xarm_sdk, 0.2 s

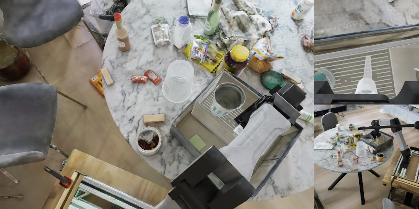R 408 -204 54, 23 -13 -96, -50 -87 0, 44. Camera 143 -5 749, 32 14 -94, 39 -92 0
arm.set_servo_cartesian([407.9, -203.8, 53.8, -179.9, -15.5, -29.8])
arm.set_gripper_position(507)

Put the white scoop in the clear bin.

arm.set_servo_cartesian([403.2, -203.1, 47.0, -180.1, -14.5, -29.3])
arm.set_gripper_position(661)
